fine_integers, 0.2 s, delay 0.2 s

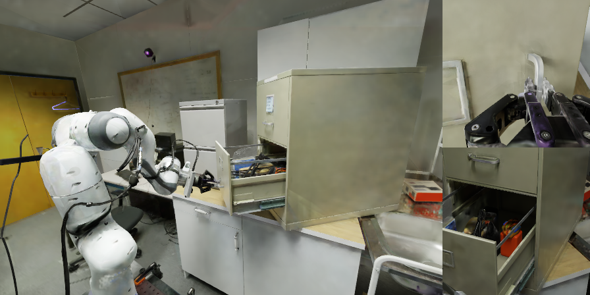R 560 -35 219, 66 -69 -31, -21 22 -95, 12. Camera -171 -557 638, 81 54 -23, 54 -84 -5
55973,-3541,21924,-8263,20783,-15124,1246

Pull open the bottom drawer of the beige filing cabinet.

53911,-1984,22379,-8034,20527,-15134,5252
